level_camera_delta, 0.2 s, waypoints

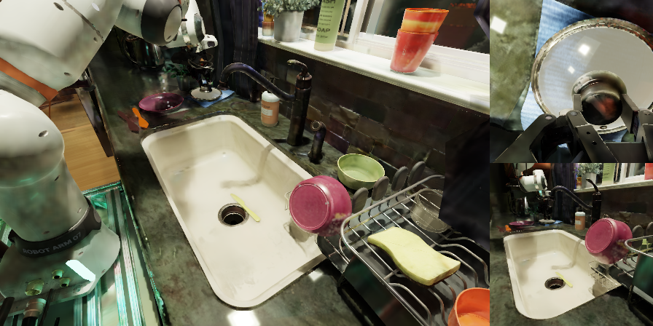R -183 391 1062, 10 98 17, -89 1 46, 43. Camera 452, 0 62 78, 100 0 0

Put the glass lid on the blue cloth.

R505500506500498501460
